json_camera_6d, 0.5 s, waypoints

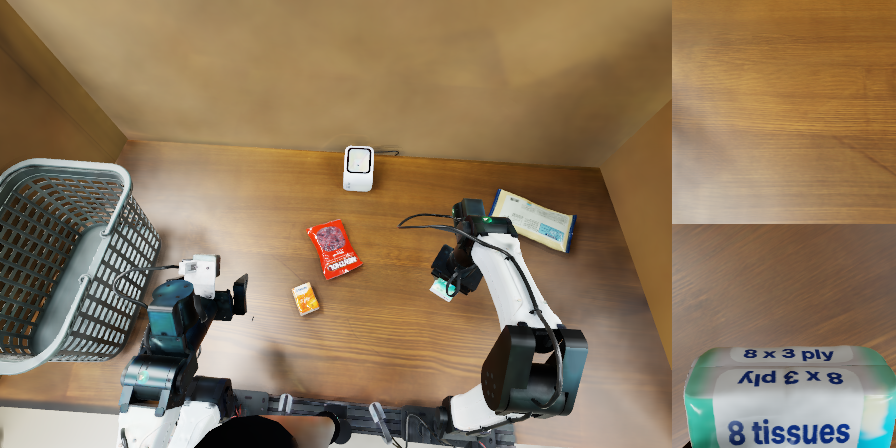R 265 137 816, 0 49 87, 81 51 -29, 46. L -242 113 710, 4 -44 89, 100 5 -2, 106. Camera 900, 0 -47 -88
{"right": {"position": [0.265, 0.137, 0.816], "rotation": [0.590, -0.702, 0.400, 0.808, 0.512, -0.292], "gripper": 0.046}, "left": {"position": [-0.242, 0.113, 0.710], "rotation": [0.034, -0.894, -0.446, 0.999, 0.047, -0.017], "gripper": 0.106}}

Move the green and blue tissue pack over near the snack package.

{"right": {"position": [0.467, 0.129, 0.844], "rotation": [0.845, -0.469, 0.258, 0.535, 0.743, -0.402], "gripper": 0.000}, "left": {"position": [-0.243, 0.113, 0.711], "rotation": [0.035, -0.894, -0.446, 0.999, 0.048, -0.018], "gripper": 0.107}}
